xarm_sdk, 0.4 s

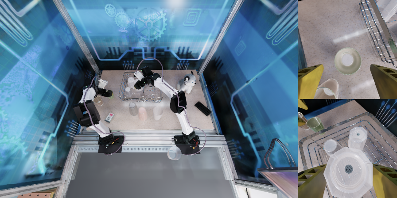R 453 96 174, 35 61 -71, 86 -51 -2, 71. L 399 386 121, 53 -21 -82, -35 -94 1, 92. Camera -170 -1 953, 51 0 -86, 0 -100 0
right.set_servo_cartesian([452.9, 96.0, 173.9, -178.7, -44.9, 58.5])
right.set_gripper_position(650)
left.set_servo_cartesian([399.0, 385.8, 120.9, 179.2, -34.8, -19.9])
left.set_gripper_position(842)

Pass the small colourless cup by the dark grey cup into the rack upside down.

right.set_servo_cartesian([461.5, 105.8, 116.8, -179.2, -49.5, 58.7])
right.set_gripper_position(281)
left.set_servo_cartesian([411.5, 380.5, 85.8, 179.5, -35.2, -20.3])
left.set_gripper_position(846)
